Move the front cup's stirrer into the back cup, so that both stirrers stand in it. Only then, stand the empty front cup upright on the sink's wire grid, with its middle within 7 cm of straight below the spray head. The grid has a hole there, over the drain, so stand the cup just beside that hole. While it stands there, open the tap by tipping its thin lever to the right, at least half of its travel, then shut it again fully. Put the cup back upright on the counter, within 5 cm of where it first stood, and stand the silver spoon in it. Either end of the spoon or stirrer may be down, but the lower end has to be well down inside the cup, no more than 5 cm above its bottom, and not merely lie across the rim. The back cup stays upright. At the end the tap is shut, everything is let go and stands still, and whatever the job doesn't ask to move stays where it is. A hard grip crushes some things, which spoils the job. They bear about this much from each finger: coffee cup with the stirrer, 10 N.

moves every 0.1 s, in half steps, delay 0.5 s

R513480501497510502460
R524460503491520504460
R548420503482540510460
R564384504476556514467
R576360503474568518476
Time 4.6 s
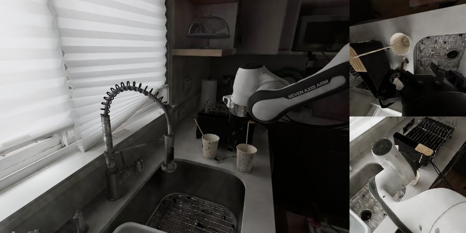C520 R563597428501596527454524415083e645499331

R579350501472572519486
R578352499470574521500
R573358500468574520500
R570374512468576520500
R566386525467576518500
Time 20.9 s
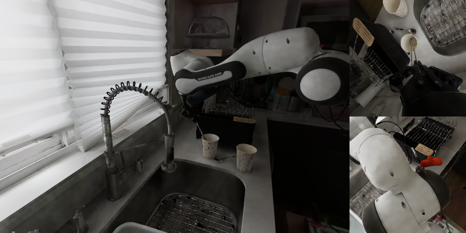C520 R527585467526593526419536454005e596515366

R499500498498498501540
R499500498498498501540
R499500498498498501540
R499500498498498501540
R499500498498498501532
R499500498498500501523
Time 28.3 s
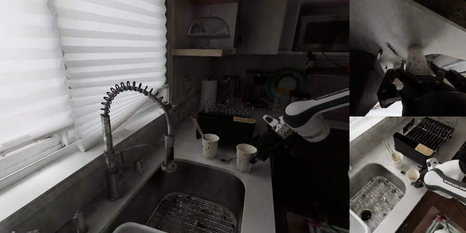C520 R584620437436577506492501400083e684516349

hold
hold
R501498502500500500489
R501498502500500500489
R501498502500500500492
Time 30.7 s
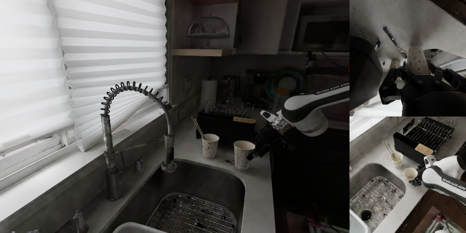C520 R579613435437577502498501400073e682515349

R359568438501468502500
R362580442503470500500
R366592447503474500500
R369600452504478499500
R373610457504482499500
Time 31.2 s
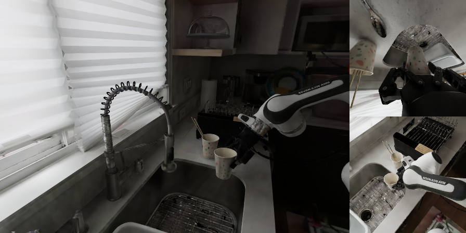C520 R549615415438576479528497404073e673516366

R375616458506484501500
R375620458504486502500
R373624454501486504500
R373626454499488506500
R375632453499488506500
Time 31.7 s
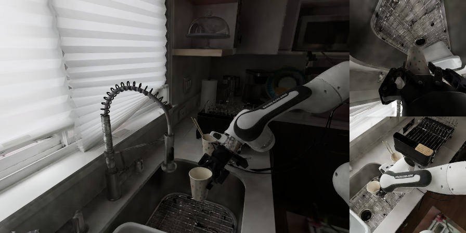C520 R526630402443576469544497410073e653519386

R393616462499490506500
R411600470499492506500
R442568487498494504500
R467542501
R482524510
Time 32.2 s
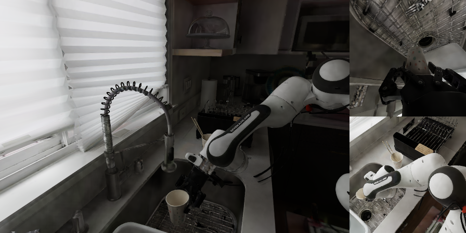C520 R504651392447578467552499415073e626529398

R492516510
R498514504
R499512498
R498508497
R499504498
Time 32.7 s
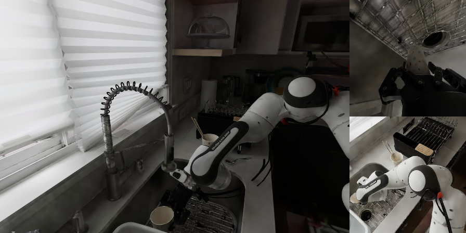C520 R492664386448577464556499417073e610541403

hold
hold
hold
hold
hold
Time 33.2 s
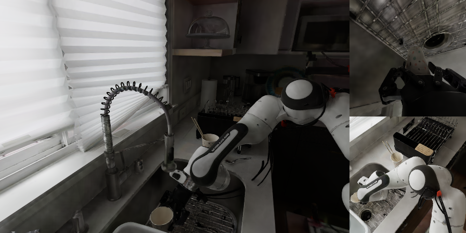C520 R491666387448577464557500418073e610544404

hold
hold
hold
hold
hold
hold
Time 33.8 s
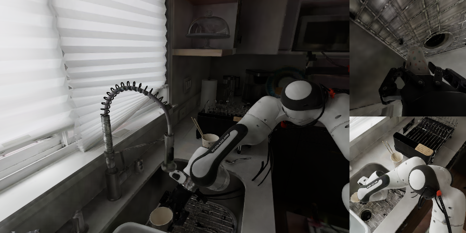C520 R491666387447577463557500418073e610545405

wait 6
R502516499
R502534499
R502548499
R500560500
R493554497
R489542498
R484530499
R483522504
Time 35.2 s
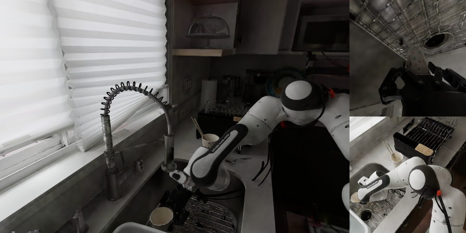C520 R492667388448577463557499418073e610545405

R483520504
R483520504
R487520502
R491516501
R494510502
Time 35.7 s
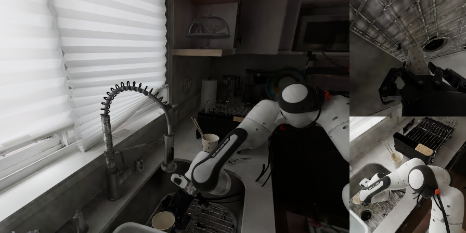C520 R493671387448577463557498418073e610548406

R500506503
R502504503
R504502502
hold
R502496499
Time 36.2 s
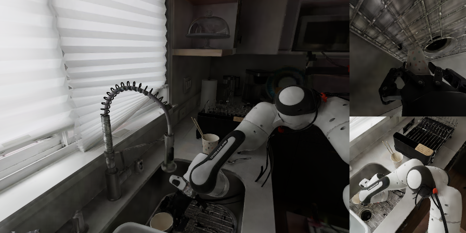C520 R491673387448577464556499417073e608550406

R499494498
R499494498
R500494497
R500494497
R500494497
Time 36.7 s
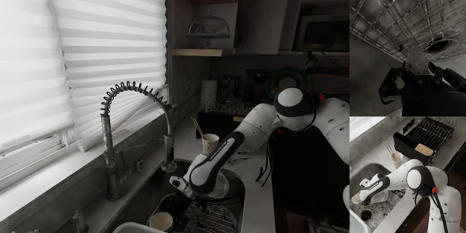C520 R491675388448577464557500418073e608551407

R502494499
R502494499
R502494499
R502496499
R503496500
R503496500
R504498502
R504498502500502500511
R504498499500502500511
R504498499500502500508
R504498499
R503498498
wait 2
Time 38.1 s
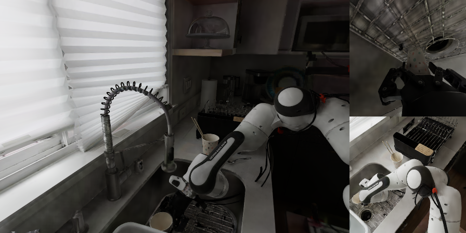C520 R490674387447577464557500418079e608551407

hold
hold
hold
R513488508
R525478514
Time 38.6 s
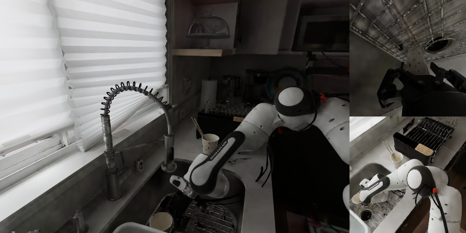C520 R491674387447577464556500417083e609550407

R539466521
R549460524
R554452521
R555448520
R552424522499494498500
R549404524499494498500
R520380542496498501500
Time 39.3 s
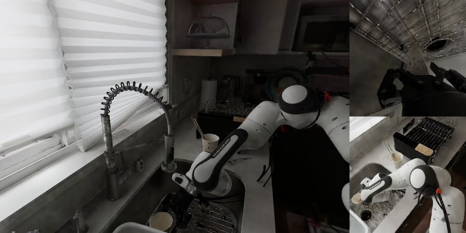C520 R494670390445576465554501416083e613547407

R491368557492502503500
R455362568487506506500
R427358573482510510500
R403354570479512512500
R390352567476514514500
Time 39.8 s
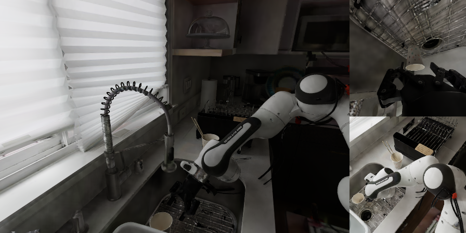C520 R501657395444575464554500416083e624540406

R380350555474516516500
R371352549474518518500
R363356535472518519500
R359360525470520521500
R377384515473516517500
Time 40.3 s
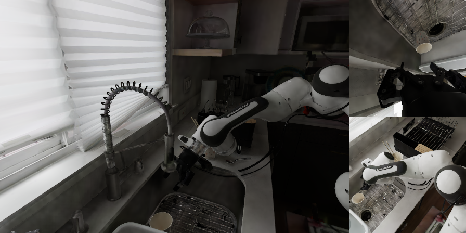C520 R491628409438570464548497412083e630534402

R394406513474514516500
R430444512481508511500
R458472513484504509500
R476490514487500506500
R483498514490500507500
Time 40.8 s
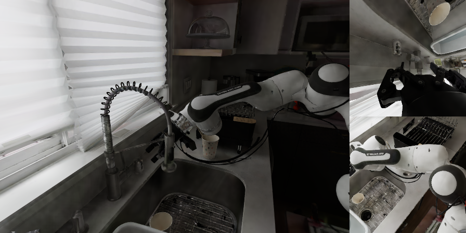C520 R469601415427560466536492407083e624533401

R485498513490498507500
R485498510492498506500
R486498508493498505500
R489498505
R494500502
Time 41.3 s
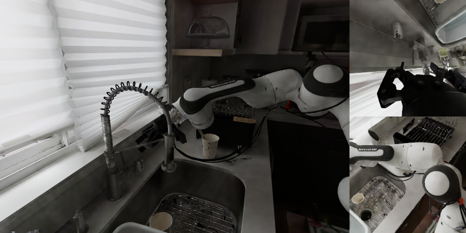C520 R463595415425556466533488406083e619534401

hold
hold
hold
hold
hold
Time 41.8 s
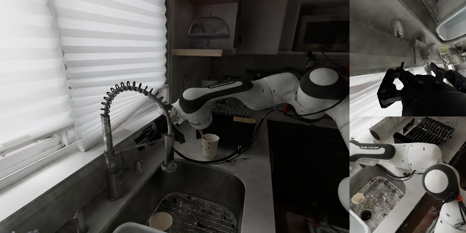C520 R461594416423553464533484407083e619537403

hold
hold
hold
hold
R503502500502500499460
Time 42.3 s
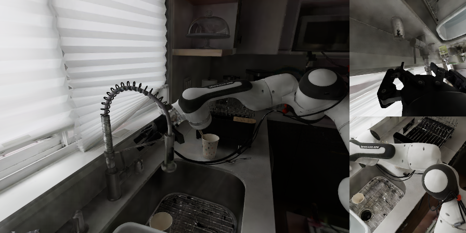C520 R460594416423552463534485407083e618538403

R503500500502500499460
R503500500502500499460
R502500499502500499463
R502500499502500499473
R502500499502500499482
R502502499499500498491
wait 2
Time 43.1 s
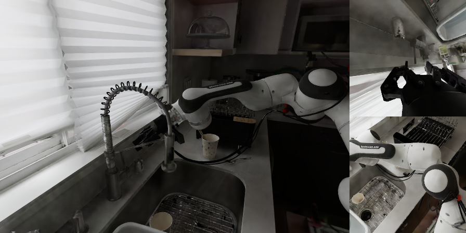C520 R460594416423553463534485407056e618538403

hold
hold
hold
hold
hold
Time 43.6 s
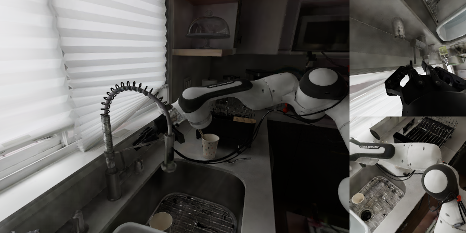C520 R461594416424553464534486407033e618537403

R488508494
R476516487
R459526480
R446530479
R435532480
R430534483498504504500
R433530488499504506500
R439528494497504507500
R454522510496504505500
R464516525496504505500
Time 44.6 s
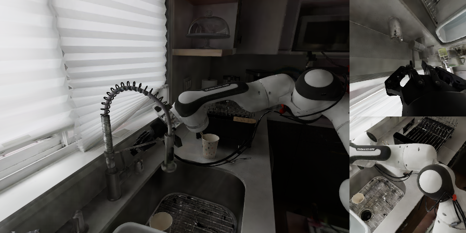C520 R457599412425555463536485408033e614538402

R480516541498504504500
R491518550
R502524552
R507528551
R509528552
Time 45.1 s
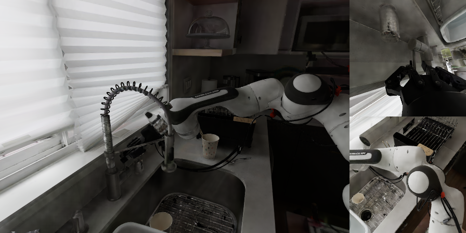C520 R448604408425555463535486408033e606541401

R512530555
R506524547
R502518538502500506500
R496512529502500506500
R494508526502500506500
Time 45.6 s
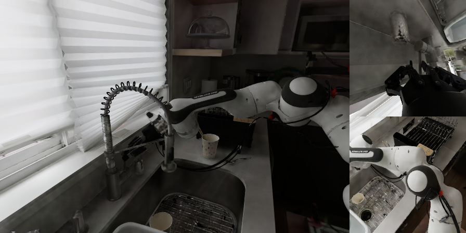C520 R449606415425555463534484407033e606544403

R494506523505500507500
R494506523505500507500
R494506523502502506500
R494506523502502506500
R494506523502502506500
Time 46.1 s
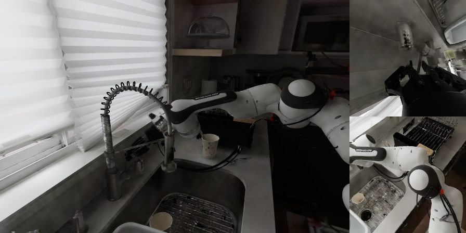C520 R451608418425555463534483407033e607546404

R501502512502502506500
R509496499502502506500
R511490485502502506500
R514484471502502506500
R504478453
R493476444
R485476440
R482478439
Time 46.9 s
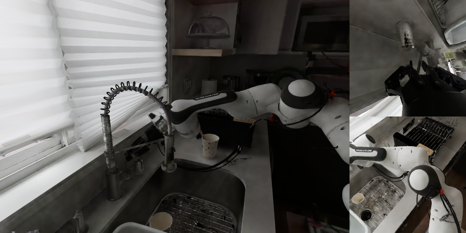C520 R451608418425555463534485407033e607546404

R483482437
R484488435
R485492437
R488496440
R496500452
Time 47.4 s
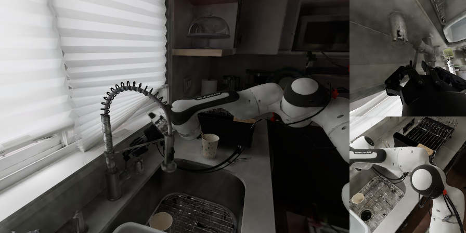C520 R450604412423552464534486407033e608545404

R500502461
R503502462
R503502462
R503502462
R503502462
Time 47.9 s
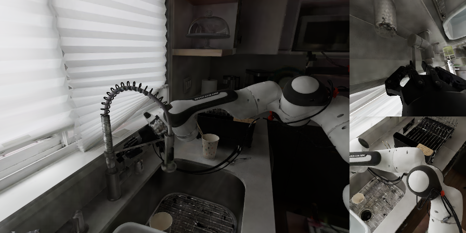C520 R446602406423552464534487407033e606543402

R503502462
R503502462
R502508479
R502514496
R505516511
R508518526
R526500533
R541482535
R559466532
R572452526
R574454515
R571460507
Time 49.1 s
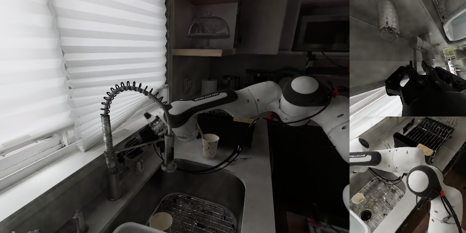C520 R447603409423554465534487407033e607543403

R550476494
R531488485
R518498480
R511500480
R510498483
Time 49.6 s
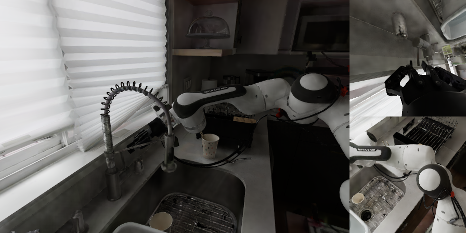C520 R456597416422552465533485407033e614541404

R509498489
R509496496
R506498501
hold
hold
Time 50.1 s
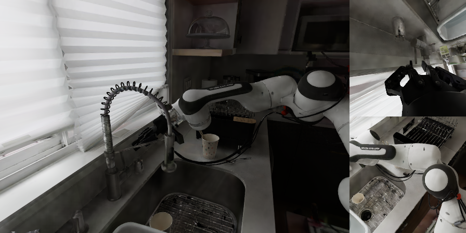C520 R460595416423553464534485407033e619539404

hold
hold
hold
hold
hold
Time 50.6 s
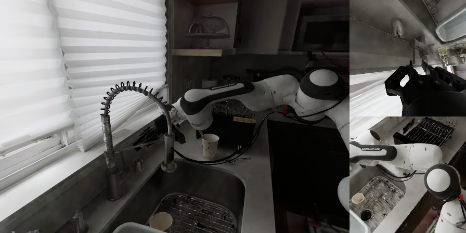C520 R461594415424553464534486407033e620539404

R515516494503496498540
R534534486505492494540
R571568472512484489540
R604596464517478483538
R630614456523472481529
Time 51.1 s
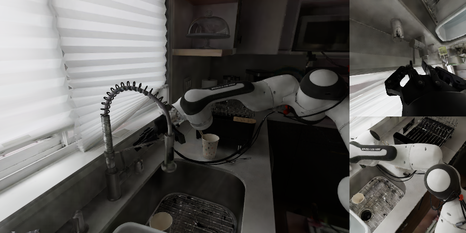C520 R461594415424553464534486407033e620538404

R642622452525468480521
R644626448527466479512
R641628448527466479500
R633636449526468482500
R627642451526470482500
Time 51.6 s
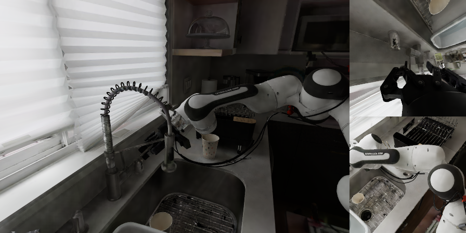C520 R470604411429559462539488409067e624538404

R601652456522480490500
R574656463519488496500
R525650470512496504500
R484642474504502509500
R456618475501502512500
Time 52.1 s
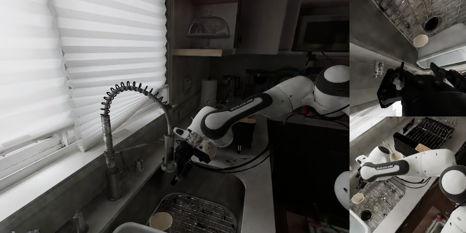C520 R497630401447575459555494417083e633535404

R446602475498500511500
R454570483499498508500
R465544495499498508500
R476522504500498507500
R484514509500496507500
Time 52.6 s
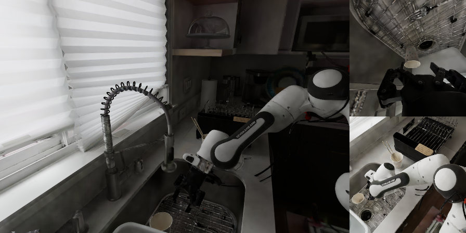C520 R505656395450579465556498417083e630538405

R487512506502496506500
R488514504501496504500
R490514500
R492512499
R492506499
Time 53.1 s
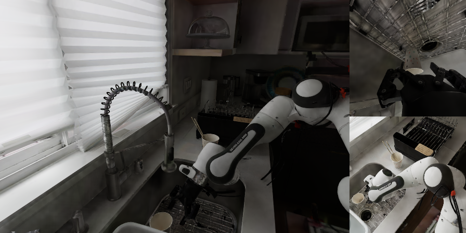C520 R501663393448578464555498416083e624545408

R494502499
hold
hold
hold
R503498500
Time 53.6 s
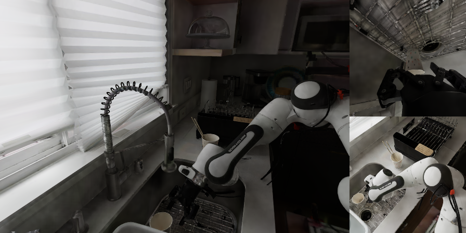C520 R500665393448577464556499417083e623547409

R503498500
R503498500
R503498500
R503498500
R503498500
R503498500
R503498500
R503498500
R503498500
R503498500
hold
R503500498
R503500498
R503500498
hold
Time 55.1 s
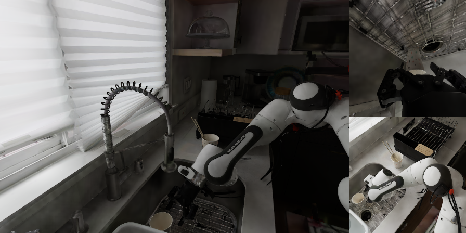C520 R499665393447577464556500417083e623548410

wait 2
R486514490
R473524482
R463530479
R464524484
R462522490
R465522495
R466522497
R468522496496504505500
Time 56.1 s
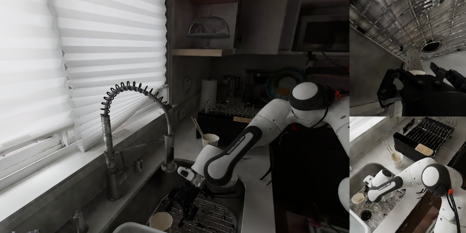C520 R499667391448578464557500418083e621548409

R467522494496504505500
R468524493496504505500
R468524493495502503500
R469522495495502503500
R473518497495502503500
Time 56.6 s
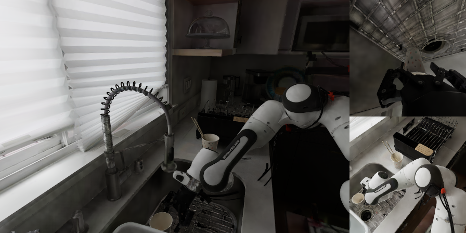C520 R495669389449579465557500418083e615549408

R477516499495502503500
R481514501495504503500
R483514500495504503500
R483512500495504503500
R483512500495502503500
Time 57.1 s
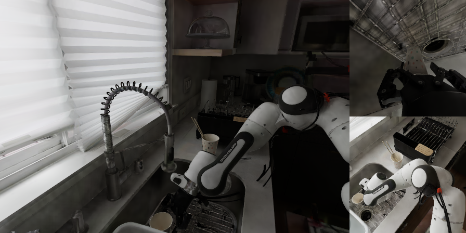C520 R493671388449578465557501418083e612550408

R486512500496502505500
R488508501
R493504500
hold
hold
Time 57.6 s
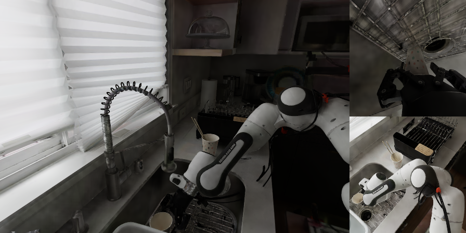C520 R492672388448578464557500418083e612552408

R503496500
R503496500
R504496499
R504496499
R504496499
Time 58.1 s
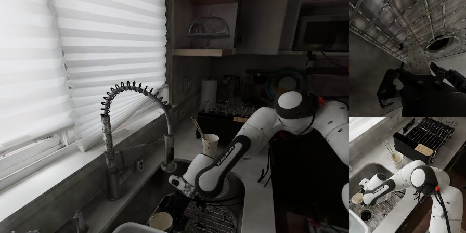C520 R490674387447576464556499417083e611555409

R504496499
R504496499
R504496499
R504496499
R504496499
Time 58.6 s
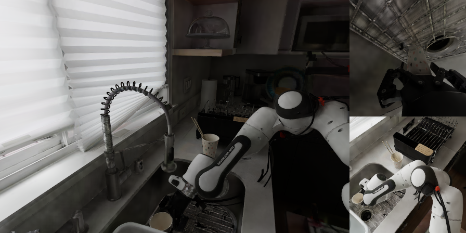C520 R490674388447576464556500417083e611555409

R504496499
R504496499
R504496499
hold
hold
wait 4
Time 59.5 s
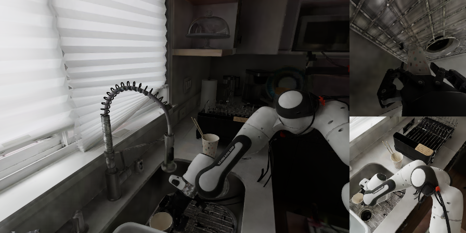C520 R490673388447577464557501417083e612555409

R497502500499500498489
R497502500499500498489
R497502500499500498492
hold
hold
hold
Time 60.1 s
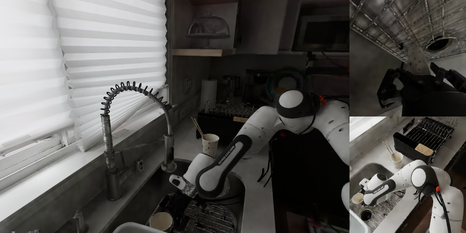C520 R490673388447577464557501418081e612554409

hold
hold
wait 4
R500478500
R503454500
R525420507500506500500
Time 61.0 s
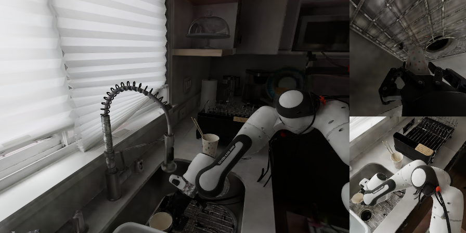C520 R490673387447577464557500418073e612554409

R549394514499508498500
R598380525500514497500
R638376530499518496500
R665380531500522493500
R678384527499524491500
